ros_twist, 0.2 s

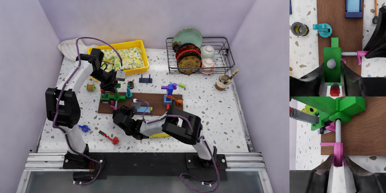R 259 160 45, 85 36 -39, -4 -69 -72, 16. L 351 162 135, -3 -63 -77, -100 4 1, 20. Camera -159 8 966, 49 -1 -87, 0 -100 1

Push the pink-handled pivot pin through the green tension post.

right_twist: {linear: {x: 0.019, y: -0.002, z: -0.002}, angular: {x: -0.03, y: 0.00, z: 0.00}}
right_gripper: {position: 0.000}
left_twist: {linear: {x: 0.001, y: -0.005, z: 0.005}, angular: {x: -0.05, y: 0.01, z: -0.04}}
left_gripper: {position: 0.004}
